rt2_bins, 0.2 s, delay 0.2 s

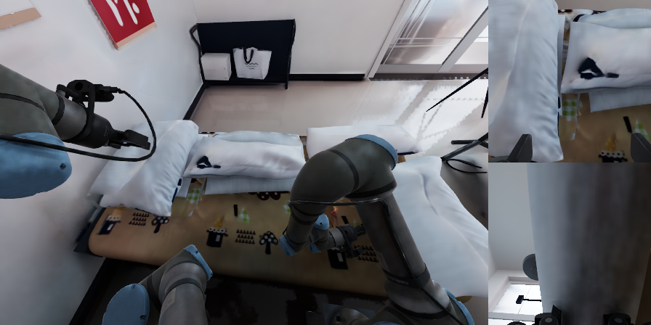R 380 -526 114, 30 -95 10, 2 -10 -99, 32. L 373 375 570, 49 1 -87, 3 -100 0, 88. Camera 68 -3 907, 62 11 -78, 12 -99 -5

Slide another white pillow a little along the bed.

0 128 128 128 128 127 128 0 128 128 128 128 128 128 0
